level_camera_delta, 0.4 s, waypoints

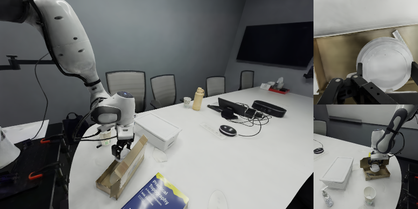R -145 536 504, -8 100 2, 48 2 88, 74. Camera 648, 3 42 91, 100 -6 0

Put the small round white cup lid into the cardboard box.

R469525423498546498460
